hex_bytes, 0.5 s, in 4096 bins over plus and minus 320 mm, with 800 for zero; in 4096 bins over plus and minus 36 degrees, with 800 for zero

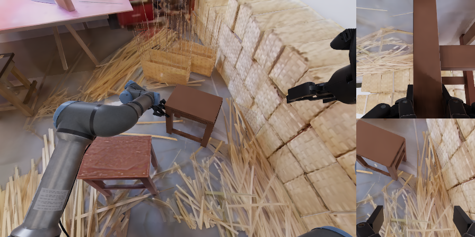R 336 332 300, 2 88 48, 100 -2 -1, 88. L -64 879 671, 79 51 -35, 39 3 92, 33. Camera 1118, 0 81 59, 100 0 0

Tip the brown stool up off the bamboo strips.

8008008008008008000008197F58057F97EC802FF6
